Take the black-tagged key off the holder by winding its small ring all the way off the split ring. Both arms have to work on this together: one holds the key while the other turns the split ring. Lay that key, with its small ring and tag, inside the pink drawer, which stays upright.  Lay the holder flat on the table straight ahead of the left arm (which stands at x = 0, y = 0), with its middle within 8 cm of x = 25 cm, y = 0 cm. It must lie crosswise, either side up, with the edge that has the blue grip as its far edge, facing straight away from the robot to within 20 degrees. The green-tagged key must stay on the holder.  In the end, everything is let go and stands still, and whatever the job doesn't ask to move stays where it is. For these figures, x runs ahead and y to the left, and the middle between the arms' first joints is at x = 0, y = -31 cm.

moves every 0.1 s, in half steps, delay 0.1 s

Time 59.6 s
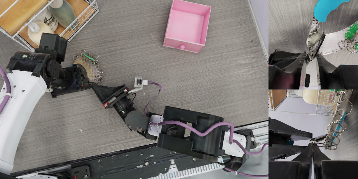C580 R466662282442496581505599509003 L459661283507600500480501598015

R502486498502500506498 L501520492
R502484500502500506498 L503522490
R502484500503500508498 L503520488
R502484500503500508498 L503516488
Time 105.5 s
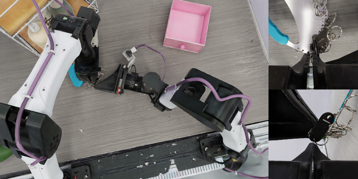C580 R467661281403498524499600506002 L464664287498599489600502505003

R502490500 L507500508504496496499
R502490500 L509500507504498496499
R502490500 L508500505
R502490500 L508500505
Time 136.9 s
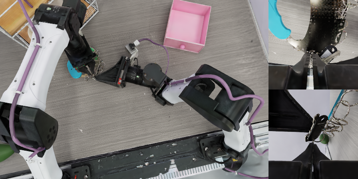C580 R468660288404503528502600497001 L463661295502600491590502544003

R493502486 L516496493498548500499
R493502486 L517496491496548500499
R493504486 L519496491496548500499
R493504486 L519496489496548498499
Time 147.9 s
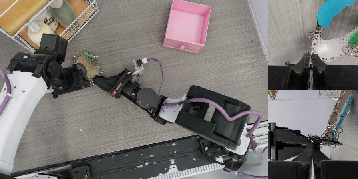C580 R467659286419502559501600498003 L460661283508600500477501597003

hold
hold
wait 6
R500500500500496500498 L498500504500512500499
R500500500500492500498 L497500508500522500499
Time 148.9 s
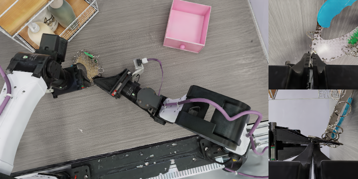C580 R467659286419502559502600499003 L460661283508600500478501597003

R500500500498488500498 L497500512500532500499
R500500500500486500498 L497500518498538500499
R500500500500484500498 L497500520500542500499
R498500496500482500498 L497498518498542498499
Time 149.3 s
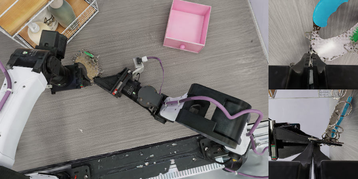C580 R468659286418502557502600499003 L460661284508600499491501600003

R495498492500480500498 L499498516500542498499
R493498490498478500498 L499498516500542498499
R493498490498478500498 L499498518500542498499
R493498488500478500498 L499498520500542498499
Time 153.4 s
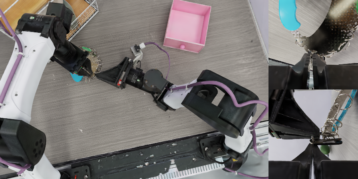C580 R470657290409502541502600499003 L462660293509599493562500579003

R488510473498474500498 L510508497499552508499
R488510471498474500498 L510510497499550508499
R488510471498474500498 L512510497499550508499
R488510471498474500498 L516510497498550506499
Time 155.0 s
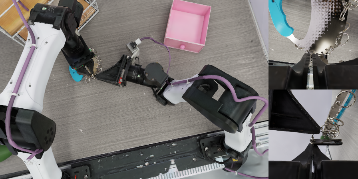C580 R469657289404502529502600499003 L463660294505599490586501551003

R493508482498492498498 L512508497500508504499
R493508482498492498498 L512508497500508504499
R493508482498492498498 L512508497500508504499
R493508482498492498498 L514508497500518504499
R493508482498492498498 L516508499500528504499
R493508482498490498498 L520508501500536504499
R493508482498490498498 L522508500500542504499
R493508482498490498498 L522508498500544504499
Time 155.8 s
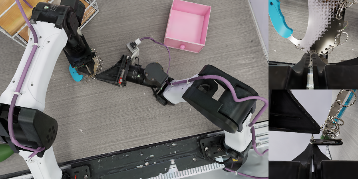C580 R469657289404502529502600499003 L463660294504599490590501545003

R493508482498490500498 L524506496500546504499
R493506482498490500498 L524506496500546502499
R493506482498488500498 L526506496500546502499
R493506484498488500498 L526506494498546502499
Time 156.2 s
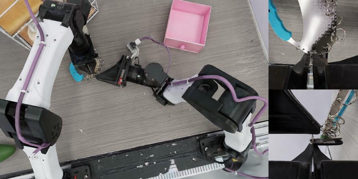C580 R469658288404502529502600499003 L464660295502599490596501529003

R493506484498488500498 L526506494498548502499
R493508484498490498498 L528506492498548502499
R493508484498490498498 L527506490498548502499
R493508484498490498498 L527506490498548502499
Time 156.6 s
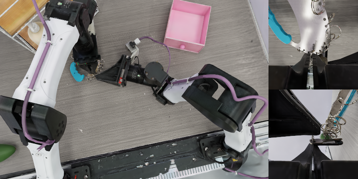C580 R469657288404502527501600499003 L465660295500599490599501512003

R493508486498490498498 L528506492498548502499
R493508488498492498498 L528506492500548500499
R493508488498492498498 L529506492500548500499
R493508488498494498498 L526508492500538500499
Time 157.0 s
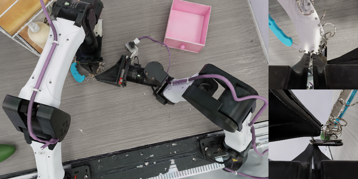C580 R469657288403502525501600499003 L467660294498599490600501495003

R493508490 L524508492500528502499
R493508492 L520508495498518502499
R494508494 L520508495498514502499
R494510494 L518506495500510502499
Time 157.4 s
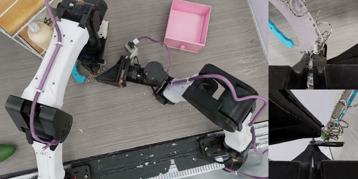C580 R469657287403501524501600499003 L467660294497599490599501485003

R494510494 L518506495500510502499
R494508494 L518506495500510502499
R494508494 L518506495500510502499
R494508494 L520506495500512502499
R494508496 L522506496500514502499
R494508494 L524506496500516502499
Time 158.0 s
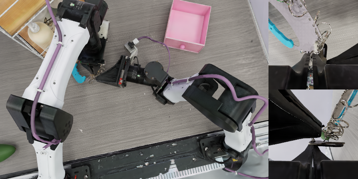C580 R469657287403502524501600499002 L468660294497599490599501484003

R494508496 L526508496500518502499
R494510496 L528508496500518500499
R494510496 L530508496500518500499
R494510496 L528508496500516500499
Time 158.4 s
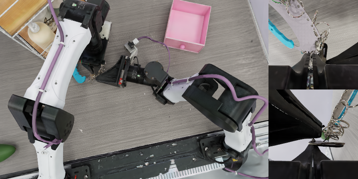C580 R469657287403501523501600499002 L468660294496599490598501480003

R494510496 L528506496500512500499
R494508496 L528506496500510500499
R494508496 L528506496500510500499
R494508496 L528506496500510500499
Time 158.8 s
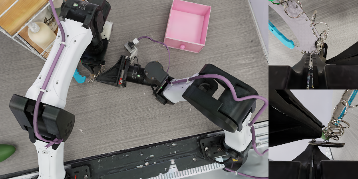C580 R469657287403502523501600499002 L468660294496599489597502478003

R494508496 L526506496502508500499
R494510496 L526506496502508500499
R494510496 L526506496502508500499
R494510496 L530506496502512500499
R494508496 L534508494502518498499
R494510496 L536508493502522498499
R494510496 L537508491500524498499
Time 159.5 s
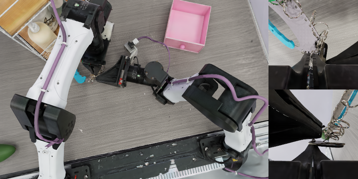C580 R469657287403502523501600499002 L468660294495599490597502475003

R494508496 L539508491500524498499
R494510498 L541508491500524498499
R494508498 L539508491500520498499
R494508498 L539508491500516496499
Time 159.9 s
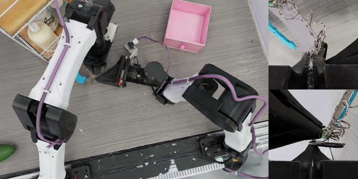C580 R469657287403501523501600499002 L469660294493599490595503468003

R494510498 L537508491500512496499
R494508498 L537508491500510496499
R494510498 L538508493500510496499
R499512516498508498499 L517504481494510502499
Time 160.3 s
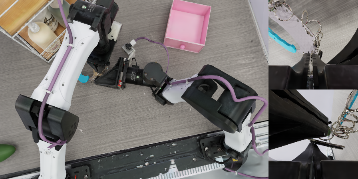C580 R468657283401501517501600500002 L474661296498600495594500465003

R509514535498516496499 L488502475489504509499
R509516539498516496499 L470502478489500511499
R508512533498514496499 L468502478489500513499
R506510526498512498499 L471502480489500511499
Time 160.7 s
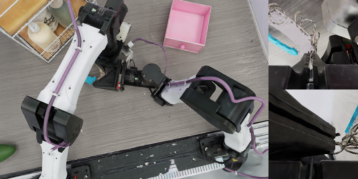C580 R467657282401501516501600500002 L478661295500600496593499462003

R503510520498510498499 L474502480489500509499
R503508514498508498499 L483502481490500507499
R503504512498506498499 L489500483492502505499
R503502508 L497498486494502502499
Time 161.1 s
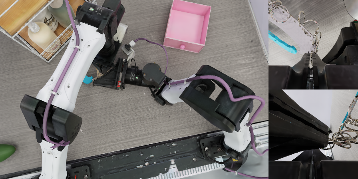C580 R467658284402502519502600499002 L475661295496600494593501463003

R502502506 L499498488
R502502506 L501496490
R502502506 L501498492
R502502506 L501498492
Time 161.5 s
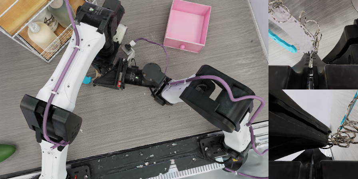C580 R467658284402502519502600499002 L474661294495600493592502462003

R502502506 L501498492
R500502504 L502498494
R500502504 L502496494
L504496496
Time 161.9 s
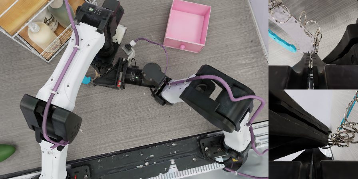C580 R467658284402502520502600499002 L474662294495600492593502462003

L504496496
L504496496
R499498492 L502494498
R497494482 L502494502
R502490472 L502494504
R507484463 L502494506
R529476458 L503492508
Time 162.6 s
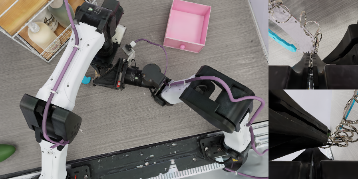C580 R468659284403503522502600498002 L473662293495599491593502462003

R543462457502494502499 L503494512
R553452460504490504499 L495484518508502499499
R560448466504490506499 L485474521512506501499
R561446480506490502499 L480462526522512498499
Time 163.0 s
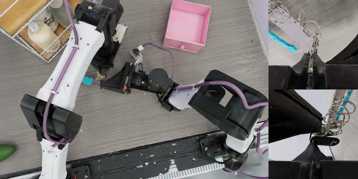C580 R474658282404506526505600495002 L475660293499599490593497463003

R561444486506492496499 L478452530534518494499
R551446480505488490499 L481438545545528487499
R544452477505484486499 L483422565557534480499
R541468479503482480499 L486416585560542476499
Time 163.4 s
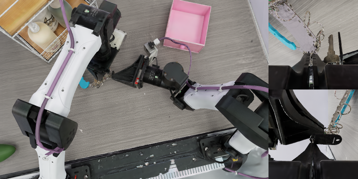C580 R484651288407510534508599495002 L472656288498599488589496455003

R541486481500482476499 L484426585554548476499
R539494481498482474499 L481438578547552479499
R535488481498480474499 L479442568545556479499
R531478486500480476499 L471440550541556481499
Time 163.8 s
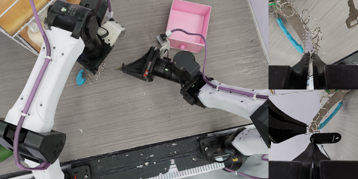C580 R493650293411523539521597491002 L468648291507600499578493438003

R529466490501480480499 L464434535541554481499
R527464490501480482499 L459432519539554483499
R529468488501480480499 L454434507537552485499
R527470488499480480499 L454442497533552488499
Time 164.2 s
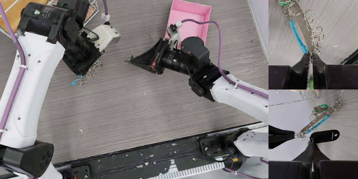C580 R501648300416535542533593488002 L462641288516599501561491422003

R527466488499480480499 L451448485531552490499
R527464490499480482499 L454458479528550492499
R527462490499480482499 L458462477528550492499
R528464492499482484499 L469468484530542494499
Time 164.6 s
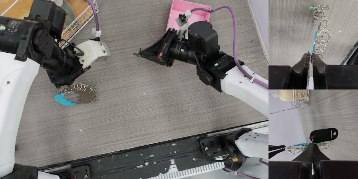C580 R508647305423548543546588484002 L454636278521598498543489410003

R526462492499482484499 L475478488530538494499
R526464496501484484499 L485486491528532494499
R526464498501486484499 L491490493526528494499
R526472502499484482499 L494494496526526496499
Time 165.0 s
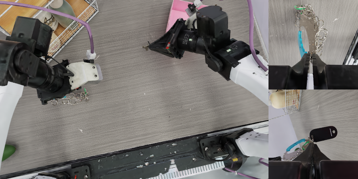C580 R516644310431557544555581481002 L450634269523597496527490404003

R526478504495484480499 L492498497526526496499
R527488508491482481499 L488500503526524496499
R527500506486482479499 L485502509526522496499
R526510504482482479499 L479506520526516496499
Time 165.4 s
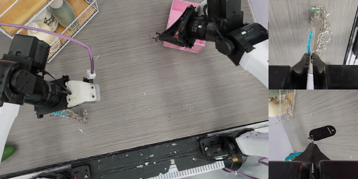C580 R524641317440566545565573479002 L449635260524597493516489402003

R526510504482482479499 L474510524526510498499
R525506506482482479499 L468514532526506498499
R525504506484482479499 L463514541528506498499
R525504506483482481499 L473508550530504498499
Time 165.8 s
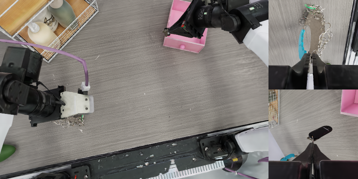C580 R532642323451577540575561473002 L444637255524597490512487402003

R525504506483482481499 L484502555530506498499
R527506508483484481499 L494496559530506498499
R525506510483484481499 L496496558530504500499
R525506508483486481499 L496496558528502500499
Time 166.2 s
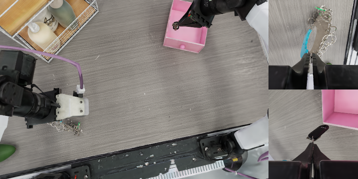C580 R541643329463586535582548470002 L442639255525596491511487401003

R523504510481486483499 L496496558528502500499
R523508508481486483499 L496496552526500500499
R523510508481488483499 L497494546522500500499
R518514505479488483499 L499494538518500501499
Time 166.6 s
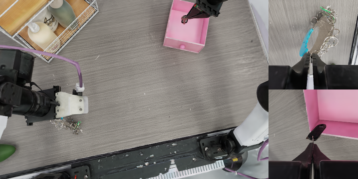C580 R549644336475592531588535467002 L442639258525597496510493401003

R512514499481488487499 L498496528514500501499
R506514496481488491499 L499496520510500501499
R493510482484488497499 L499496512
R487508485486488501499 L498498506
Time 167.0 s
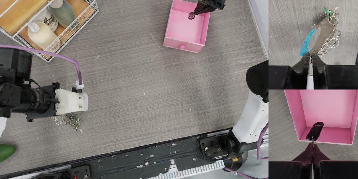C580 R555646340486596525591523465002 L442639261526597501510498401003

R481510485486488503499
R479510489488488505499
R479514491488490505499
R479516489486490505499
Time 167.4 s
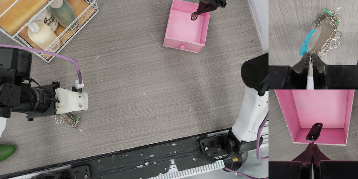C580 R557648340490597522592517465002 L442639262526597502510500400003

R479514491488490507499
R477510492488490507499
R475508486489490509499
R469502486493490511499
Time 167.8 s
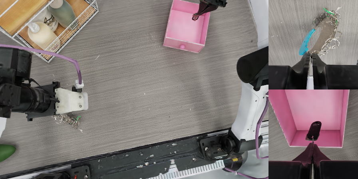C580 R559650342493598519593513465002 L442639262526597502510500400003

R467500482493490513499
R465500482493490513499
R465500482493490513499
R467500484495492512499
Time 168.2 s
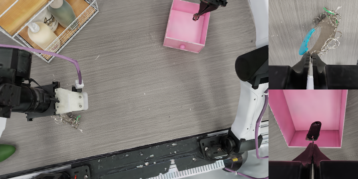C580 R560650341494598517593512465002 L442639262525597502510500400003

R471500490497494512499
R475500494499494510499
R480500495498496506499
R488498499
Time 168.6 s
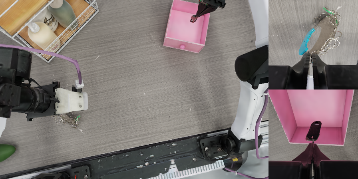C580 R557650340490598515593515467002 L442639262525597502510500400003

R496498502
R502498504
R504498504
R504498504
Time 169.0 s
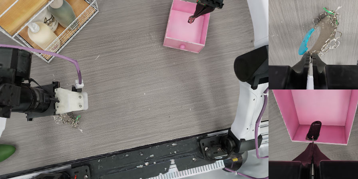C580 R556650339488598514593516468002 L442638262525597502510500400003

R504498504
R504498504
hold
R502504500
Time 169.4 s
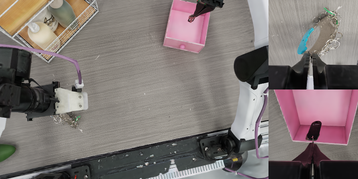C580 R555649340488598516593517468002 L442638262525597502510500400003

R502506498
R502504498
hold
hold
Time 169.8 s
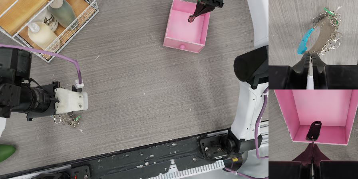C580 R555650340488598515593516468002 L442638262525597502510500400003

hold
hold
hold
hold
